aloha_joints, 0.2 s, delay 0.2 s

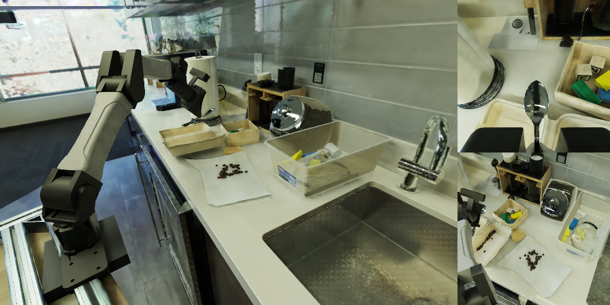R joints 44 147 134 -34 20 34, 482 411 116, 71 19 -68, 10 -98 -17, 5. Camera 73 -462 418, 47 76 -45, 83 -56 -6
[0.763, 2.562, 2.341, -0.593, 0.354, 0.590, 0.07]

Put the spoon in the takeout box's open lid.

[0.900, 2.786, 2.668, -0.723, 0.411, 0.684, 0.00]
